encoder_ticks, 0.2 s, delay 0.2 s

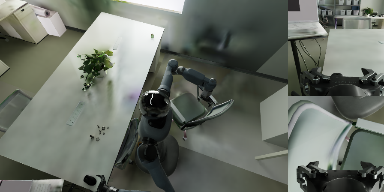R joints -151 2 -53 102 1 12 75, -413 -442 188, -18 8 -98, 87 -45 -20, 102. L joints 117 -52 -65 -109 -48 -2 17, 367 493 125, 94 -5 -34, -5 -100 0, 101. Camera -28 362 1448, 15 -49 -86, -96 -29 0
330,2074,1442,3213,2065,2187,2900,102,3383,1456,1304,813,1499,2030,2238,101

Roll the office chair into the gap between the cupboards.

259,2167,1379,3133,2129,2135,2897,103,3383,1456,1304,813,1499,2030,2238,101
